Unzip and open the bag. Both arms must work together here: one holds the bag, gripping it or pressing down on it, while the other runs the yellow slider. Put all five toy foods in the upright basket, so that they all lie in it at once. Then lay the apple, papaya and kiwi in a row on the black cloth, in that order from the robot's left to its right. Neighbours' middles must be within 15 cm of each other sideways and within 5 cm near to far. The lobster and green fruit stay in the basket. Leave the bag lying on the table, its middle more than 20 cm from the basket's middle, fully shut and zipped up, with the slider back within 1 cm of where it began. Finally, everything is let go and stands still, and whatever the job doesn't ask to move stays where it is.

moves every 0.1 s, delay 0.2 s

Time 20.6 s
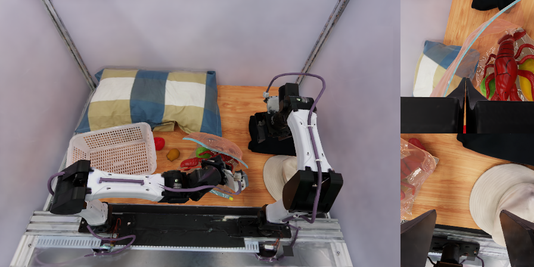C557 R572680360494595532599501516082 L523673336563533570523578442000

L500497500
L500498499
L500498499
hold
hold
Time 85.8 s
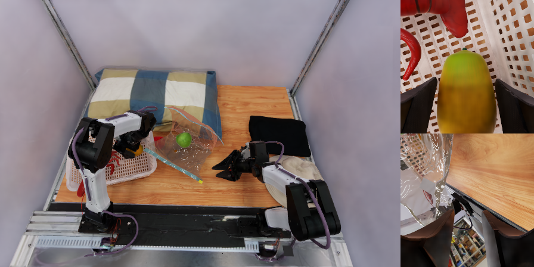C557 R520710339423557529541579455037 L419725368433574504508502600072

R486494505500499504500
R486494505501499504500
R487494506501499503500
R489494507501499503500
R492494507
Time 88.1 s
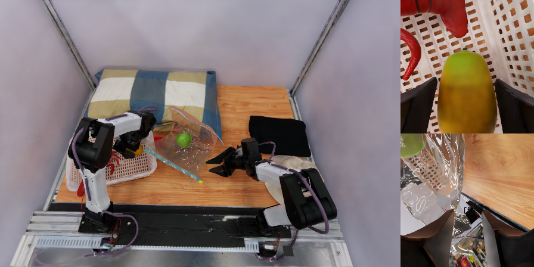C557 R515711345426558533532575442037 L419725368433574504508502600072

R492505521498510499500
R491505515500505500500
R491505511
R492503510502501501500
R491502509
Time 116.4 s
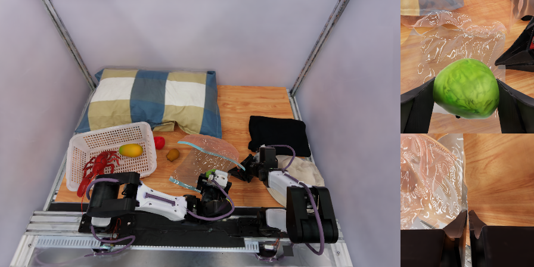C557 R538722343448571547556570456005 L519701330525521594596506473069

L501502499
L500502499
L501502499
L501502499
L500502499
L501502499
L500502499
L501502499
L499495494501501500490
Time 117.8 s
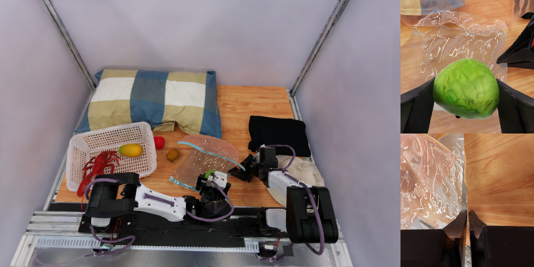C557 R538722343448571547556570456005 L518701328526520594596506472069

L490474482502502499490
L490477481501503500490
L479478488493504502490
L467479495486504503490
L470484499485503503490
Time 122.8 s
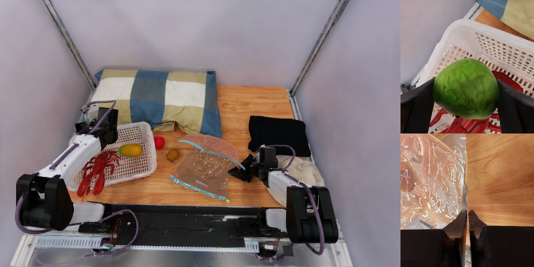C557 R538722342448571547556570456005 L389692363427553543566539564069

L486521517505502497490
L497530515504502499490
L499539512
L499538510502501499490
L498529512504501499490
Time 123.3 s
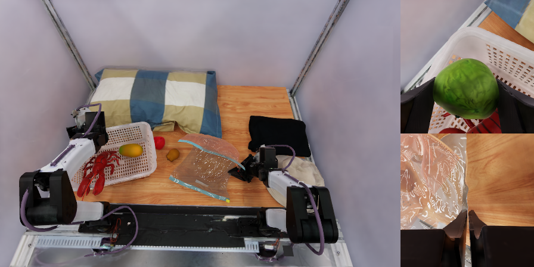C557 R538722342448571547556570456005 L380700364427554541564536568069

L498516514505501499490
L500513512505501499490
L502512509504501498490
L503515506503501498490
L503516505503501498490
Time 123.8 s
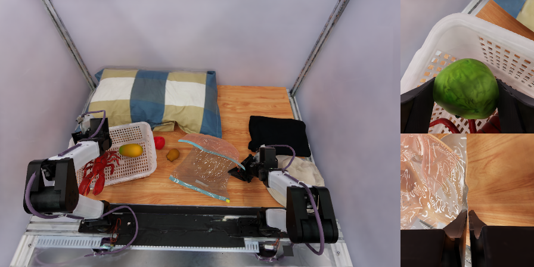C557 R538722342448571547556570456005 L379709364426554540564536568069

L503515505503501498490
L504515505503501498490
L504515504502501498490
L504514504502501498490
L504513503
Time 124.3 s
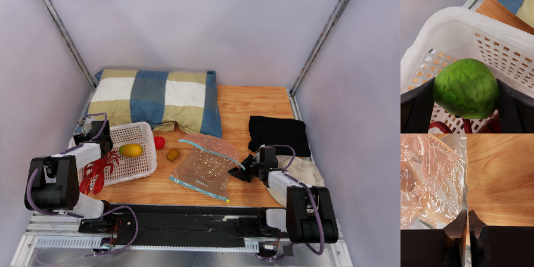C557 R538722342448571547556570456005 L379712364426554541564535569069

L504511502501501498519
L504510502501501497519
L504509502500501498518
L504508503
L504508503
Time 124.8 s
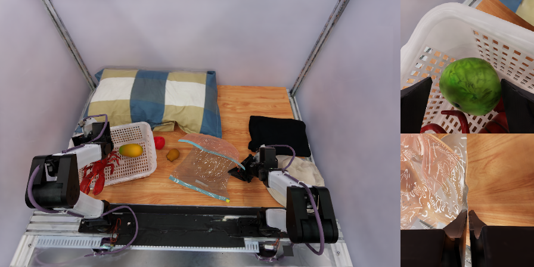C557 R538722342448571547556570456005 L379714364426553541564534569086

L504507503
L503504503
L502501503
L501500503
L501499502
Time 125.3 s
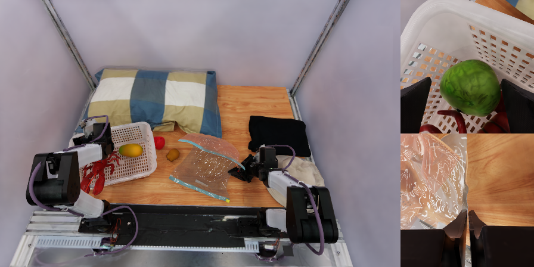C557 R538722342448571547556570456005 L380716364427555541564534569087

hold
hold
hold
R500500500500500500514
R500500499500500500509
R500500499500500500507
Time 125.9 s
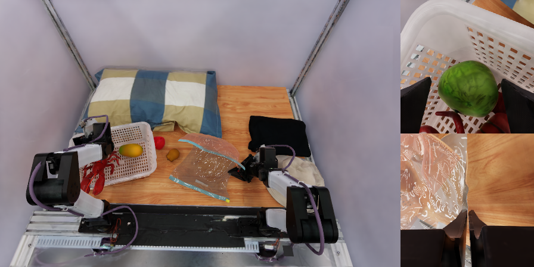C557 R538722342448571547556570456005 L380716365427555542564533569087

hold
hold
hold
hold
R500500499500500500514
R501499499500500500514
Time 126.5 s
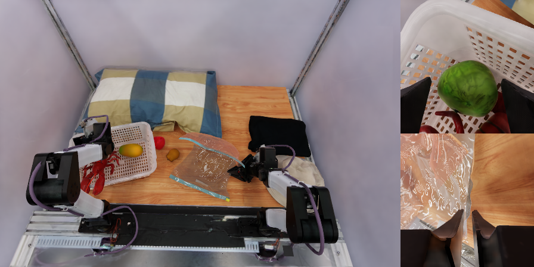C557 R538722342448571547556570456013 L380716365427555542565533569087

R505494495500500500511
R508489492
R511485489
R512484487
R511485485
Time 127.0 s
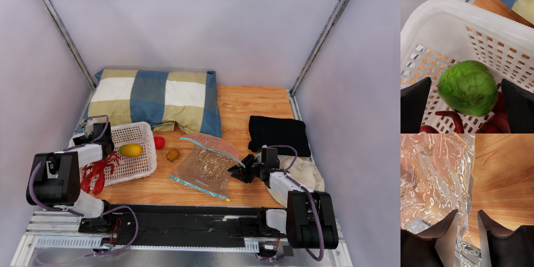C557 R540720342448571548555571456027 L380716365427555542565533569087

R511486484498497499500
R507492486498497499500
R503496490498497499500
R499500493498497499500
R499501496498497500500
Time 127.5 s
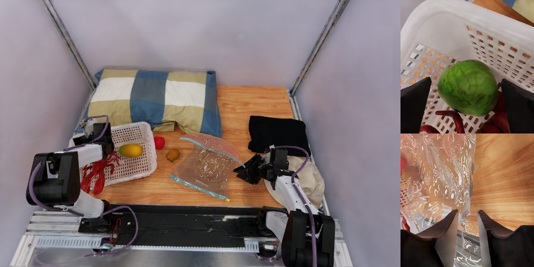C557 R544714338449570550555571456027 L380716365427555542565533569087

hold
hold
hold
hold
hold
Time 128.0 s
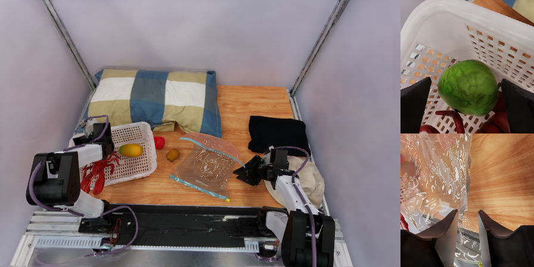C557 R544715337448571547556570456027 L380716365427555542565533569087

hold
hold
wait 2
R505492491500498498500
R509485481499495497500
R514478483501493494500 L498489498497501500500
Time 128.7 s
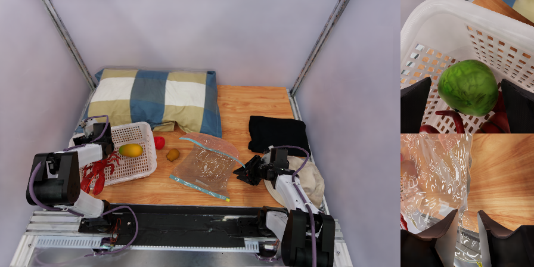C557 R544714337448571547556570456027 L380716365427555542565533569087

R514476487503491492500 L496479495493501501500
R518477489501491492500 L499467493493501501500
R524478489499491492500 L502459492495502501500
R533474500494495493515 L505457492497502500500
R538469511490497495515 L507458493498502500500
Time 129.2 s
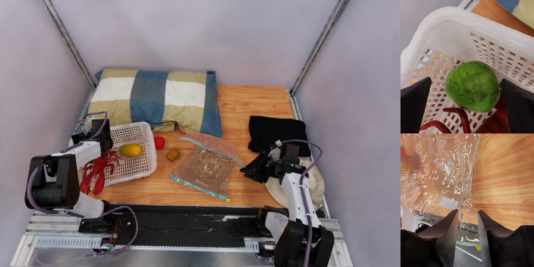C557 R551704336451573549564567463027 L380710365427556540565535568087

R521466525486496495520 L520459494491505504500
R505464535484494493510 L531460494485509508500
R489473527485493493515 L532471491483509510500
R484480516488495493509 L523482486485506509500
R489492503488500494506 L510494482486501508500
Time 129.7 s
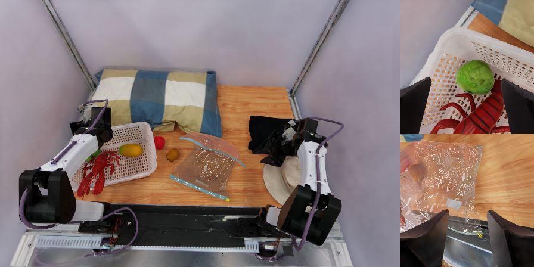C557 R561689349454579540571560462051 L388693367430555546570539560087

R492499497488502495500 L504498484488499507500
R494499499490502496500 L504497490491500506500
R495499501492502496500 L505497493494500506500
R496499501493502496500 L503496494495500505500
R495499501494501496500 L502496496496499505500
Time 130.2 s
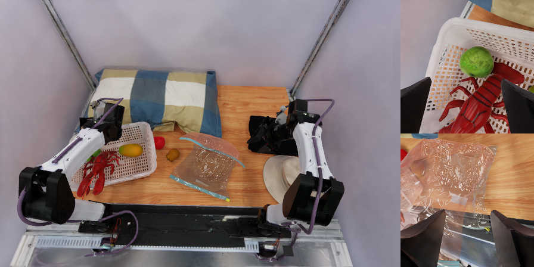C557 R557683354456584532576554463059 L395689364430556543571550549087

R496499501494501496500 L502495497496499505500
R496499501495501497500 L502495497497500505500
R497501499495501497500 L501497497497499504500
R498502497495502497500 L498498496498499504500
R499503496496502497500 L496498497499498503500
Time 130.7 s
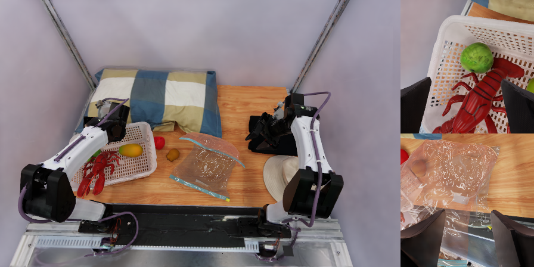C557 R555681356457586529577551463059 L398688364430556543571554545087

R500504496496502498500 L496498498499498503500
R500504496496502498500 L496498498499498503500
R500504496496502498500 L496498498499498503500
R500504497497502498500 L496498498500498502500
R500503498 L497499499
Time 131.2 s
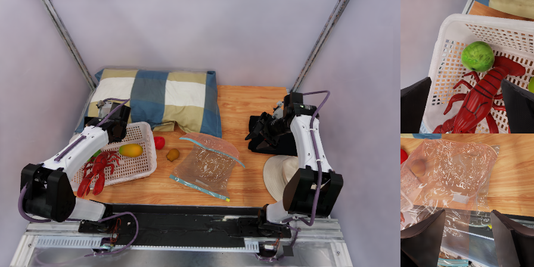C557 R555681356458586528578550462059 L398688363429556542570556544087

hold
hold
hold
hold
R490493507498498497511 L514497501497504502491
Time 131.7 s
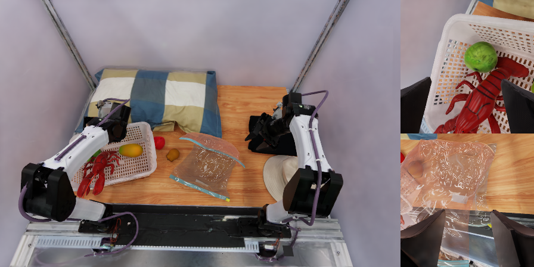C557 R555682356460588527578548459059 L397688363427555542569557545087

R480486515496496493511 L527494501494509504491
R473479523495495490508 L537492500491512505493
R469479523496495487512 L539493497490514506492
R469484517495497486511 L535495494490513506493
R468487512494498484508 L534496492490513506495
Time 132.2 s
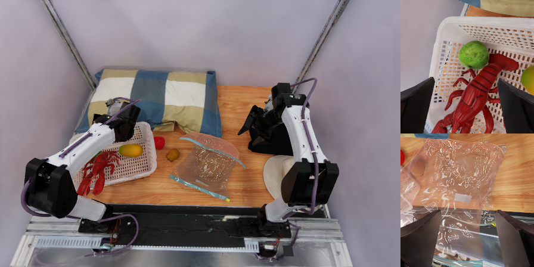C557 R548678361464591522583542464071 L406686364430555546571560536078

R480492507495500488500 L523497493492508504500
R479498504496501489500 L522497492493509504494
R477503501495500489500 L522497491493509504494
R468503503496498489500 L528496490492512505500
R471502505498498491500 L524497492493510504500
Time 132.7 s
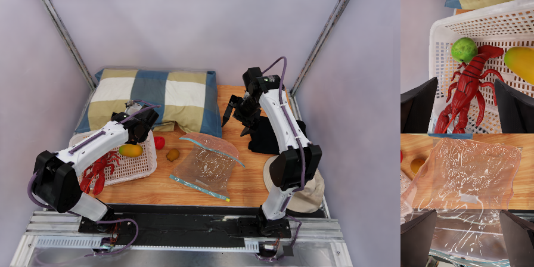C557 R535674366476596516591528468080 L418684363435555552572566520068

R482516494494499493500 L525497489493512504495
R494526485491502495500 L527497485492514505495
R500526484492503496500 L527497486492514504500
R495530478493502497500 L533496483491517504495
R487525476498501498500 L533497481490518505495
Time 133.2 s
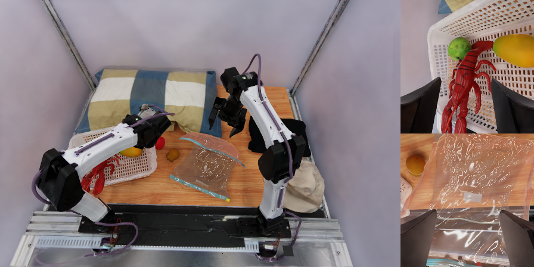C557 R524679365483598508594518471080 L430682361442556559571570504062

R487516481 L525499482490515505500
R485514482505502502500 L528500479489517505495
R486517485508503503500 L528501478488518505500
R489517488507503503500 L524502480488516504500
R489522487506501502500 L526503477488517504500
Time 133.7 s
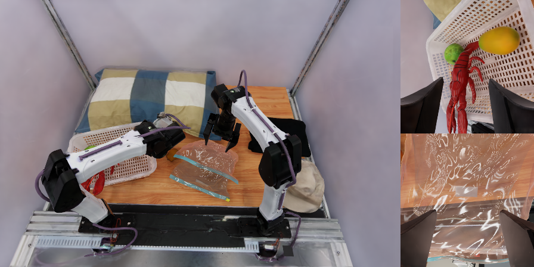C557 R520690355487599499595512470080 L442679356452557567567573486054

R489526490505501502500 L526504476488518505500
R493527490504501501500 L523504477488516505500
R496526493503501501500 L528504473488520505492
R498524498503501501500 L530503471487522505492
R499523499 L521504476489517504494
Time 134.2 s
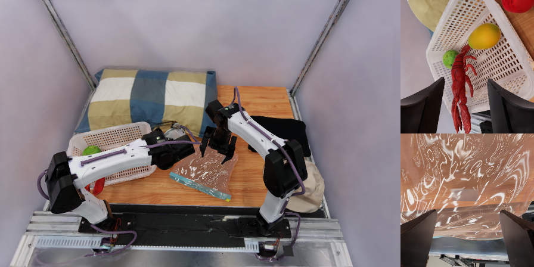C557 R517699347487599500595512470080 L453678349464560572560574468052

R499521499 L523503473488519505500
R500516501 L524503472488520505500
R501514503 L528503467488524506493
R501514503 L532504462487527506493
R501514503 L530506463487527506491
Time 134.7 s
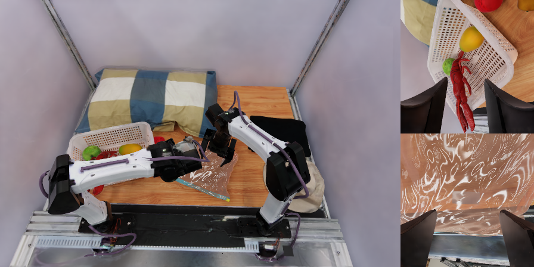C557 R516701346486599502594514470080 L463678340479564574547573450044

R501513503 L529506464487527506500
R501512503 L529506465488528506494
R501512503 L531506464488528505500
R501512503 L532507465488529504494
R501512502 L533507465488529504495
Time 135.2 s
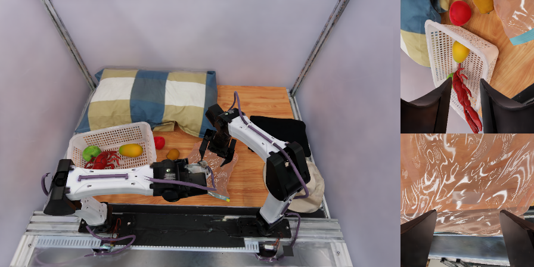C557 R516702346486599502594514470080 L475678327498570571523570432033

R501512502 L533509466488529504493
R501512503 L534509467488530504495
R501511503 L535510468489530504493
R501511503 L535512469489531504500
R501511503 L537513470489532503493
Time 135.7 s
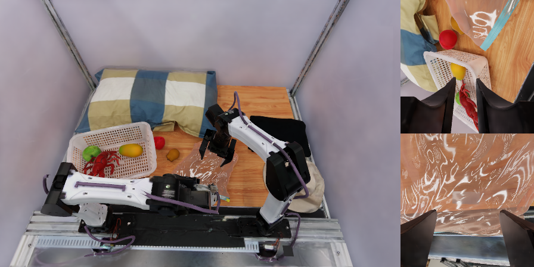C557 R516702346485599502594514470080 L485679316515576563496564423024

R501511503 L538514471489532503500
R501511503 L539515473489533503492
R501511502 L540517474489533503495
R501511503 L542519477489534503493
R501511503 L543519479489534502500
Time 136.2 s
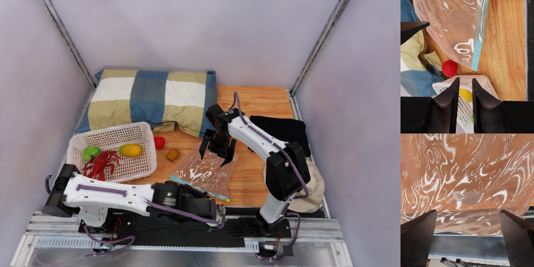C557 R516702346485599502594514470080 L496682309530582549469557424013

R501511502 L545520483489535502495
R501511502 L547521487489535501500
R501511502 L549521493489534500495
R501511503 L552520495489534499500
R501511503 L552518496490532498500
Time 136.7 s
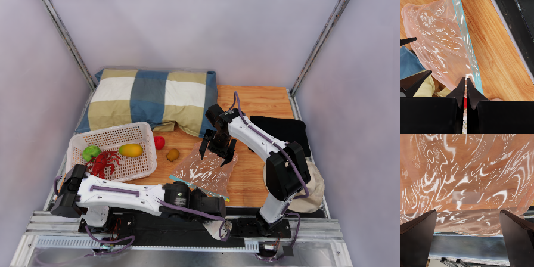C557 R516702346485599502594514470080 L508689305537588530441547434001

R501511503 L549517496491529498500
R501511503 L545515495493525498500
R501511502 L541514494494522498500
R501511503 L538512491496518498500
R501511503 L534510488497514498500
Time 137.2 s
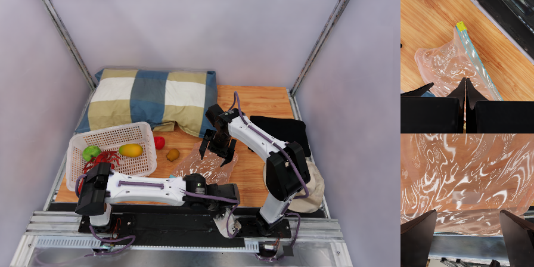C557 R516702346485599502594514470080 L522697308539591515424540450000

R501511503 L528507488498510497500
R501511502 L520509488497508497500
R501511503 L513510489497507497500
R501511503 L511511489496506497500
R501511503 L509513490496506497500
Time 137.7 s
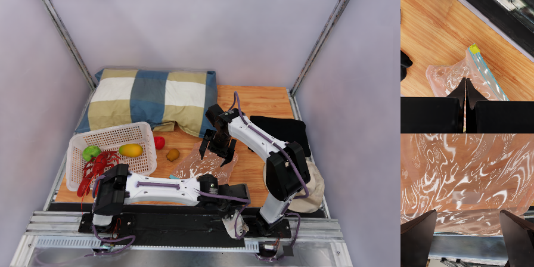C557 R516702346485599502594514470080 L530702308539591512419540456000

R501511503 L507516490496506498500
R501511503 L505519490496506499500
R501511503 L503521490496506500500
R501511503 L503521489496506501500
R501511503 L502517489496506501500
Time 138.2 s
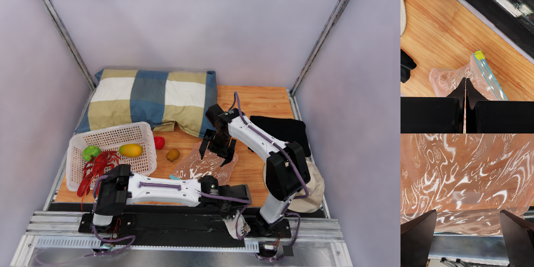C557 R516702346485599502594514470080 L533703308541590512420542457000

R501511503 L502514490496505500500
R501511503 L502511489496505500500
R501511503 L501511489496505500500
R501511503 L500511489496505500500
R501511503 L500511489496505500500
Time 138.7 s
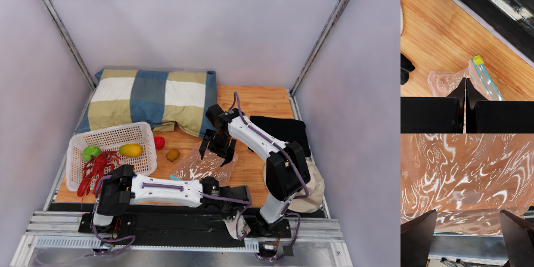C557 R516702346485599502594514470080 L533705308541590512420542457000

R501511503 L500509490496505500500
R501511503 L502504492497504500500
R501511503 L503500495498503499500
R501511503 L502500497
R501511503
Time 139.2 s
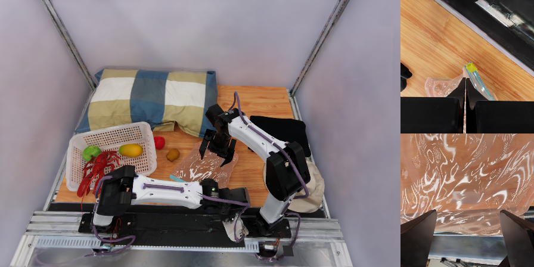C557 R516702346485599502594514470080 L533708306541591509419541459000

R501511503
R501511503
R501511503
R501511503
R501511503
R501511503
R501511502
R501511503
R501511503
R501511503 L500505501
R501511503 L500510501
R501511502 L501509501
R501511503 L502511501
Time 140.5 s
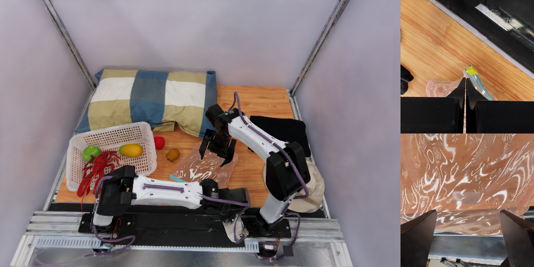C557 R516702346485599502594514470080 L533708305542591507418541459000

R501511503 L504509501
R501511502 L504510501
R501511503 L504510502
R501511503 L504510502
R501511503 L504510502
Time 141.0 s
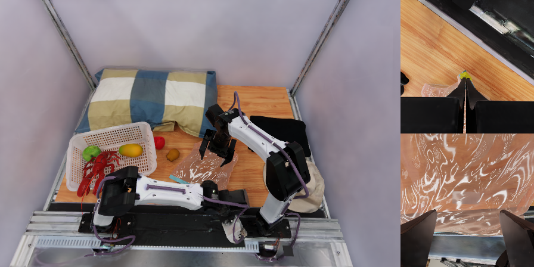C557 R517702346486599502594514470080 L533712305541591507418540459000

R501511503 L502510502
R501511503 L501510502
R500511503 L500509502
R500511503 L499509503
R500511503 L499509503
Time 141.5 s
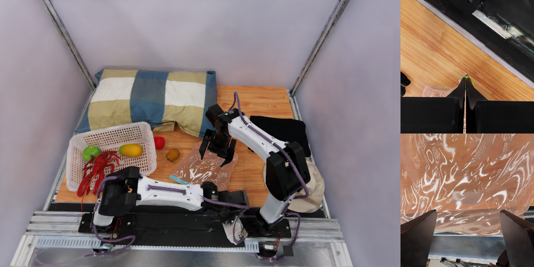C557 R517702345486599502594514469080 L534713305543590507419542460000

R501511503 L498509502
R501511503 L498509502
R500511503 L498508502
R500511503 L497508501
R500511504 L497506501
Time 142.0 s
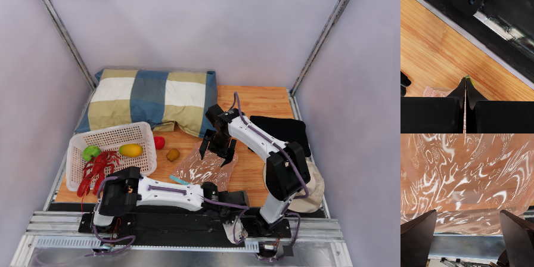C557 R517702345486599501594514469080 L535713305543590507419542460000

R499511505 L496505502
R499511505 L496505501
R499511505 L495505501
R499511505 L495505501
R499511505 L495504501
R499511505 L495504501
R499511505 L495504501
R499511505 L495504501
R499511505 L495504501
R499511505 L489503504500497504500
R499511505 L482501507501495506500
R499511505 L471500510501492508500
R499511505 L460499512502490510500
R499511505 L450497515502487512500
R499511505 L441496517503485514500
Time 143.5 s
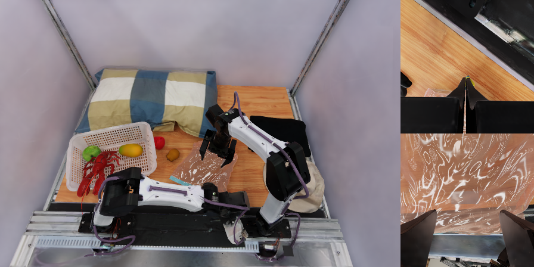C557 R517702345486599501594513469080 L535714305544590508419543460000

R499511505 L438496518502484515500
R499511505 L435496518502484516500
R499511505 L434497518501484516500
R499511505 L434497518501484516500
R500511505 L433498518501484517500
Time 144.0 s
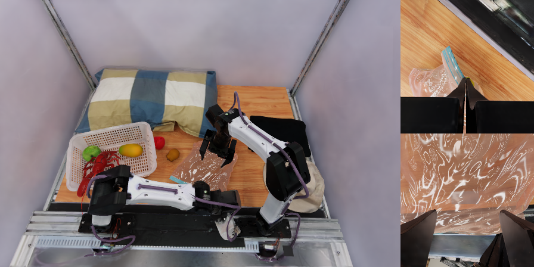C557 R517702345486599501594514469080 L523712308538591516421540453000

R501511503 L433499517501484517500
R500511503 L433499516501484517500
R501511503 L430499517501483518500
R501510503 L429498518501483518500
R501511503 L432499516501484517500
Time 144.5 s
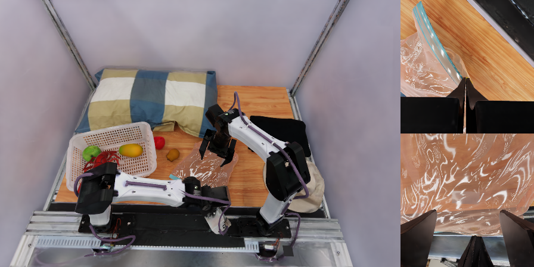C557 R517702345486599502594514469080 L510710313528593523424536445000

R501510503 L434499515501484516500
R501511503 L435499515501484516500
R501511503 L437499514500484515500
R501510503 L440499513500485515500
R501511503 L452501508499488512500
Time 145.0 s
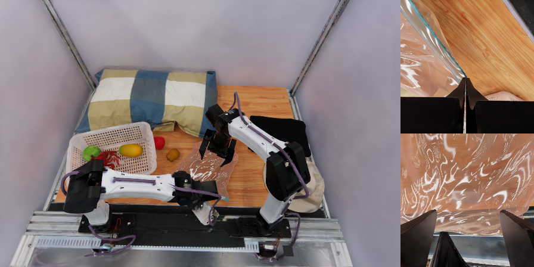C557 R517702345485599502594514469080 L494707320513594530429530436000

R501510504 L453501506498489512500
R502510506502499498500 L453500504498489512500
R502510506502499498500 L459499501497490510500
R502510507503499498500 L470500497495492507500
R502510507503499498500 L479501493494495505500
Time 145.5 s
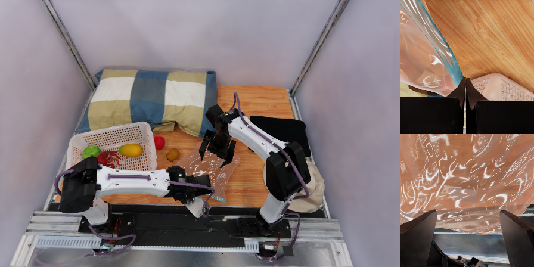C557 R516702344484599500594515469080 L483707325502594535433528431000

R502510507503499498500 L483502491494496503500
R502510507503499498500 L485502490494496502500
R502510507503499498500 L486496489493496502500
R502510507503499498500 L487489488493496501500
R502510507503499498500 L487483487493496501500
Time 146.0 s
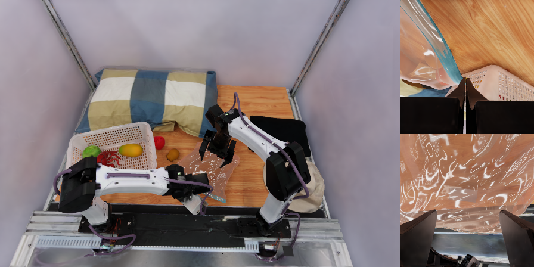C557 R516702344484599500594515468080 L480706326498593537434526430000

R502510507503499498500 L488477487493496501500
R502510506502499498500 L493476490494497498500
R502510506502499498500 L501475495498497495500
R502510506502499498500 L506476498500498493500
R502510506502499498500 L507477500500498492500
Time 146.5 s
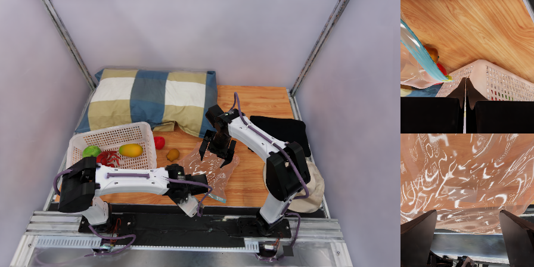C557 R516702345485599500594515468080 L475706323490595531433516427000

R502510506502499498500 L508477500501498492500
R502510506502499498500 L509477501501498491500
R502510506502499498500 L508479501501498492500
R502510506502499498500 L505484501501499494500
R502510506502499498500 L501492500
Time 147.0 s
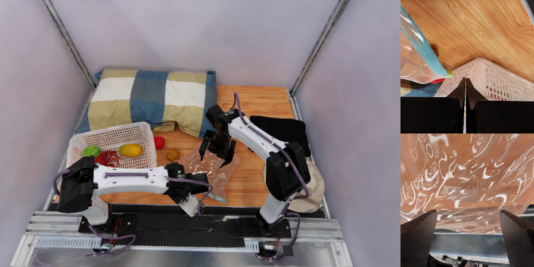C557 R516702345485599500594515468080 L476704323492595530435517426000

R502510506502499498500
R502510506502499498500 L499503500
R502510506502499498500 L500503500
R502510506502499498500 L500503500
R502510506502499498500 L500503500
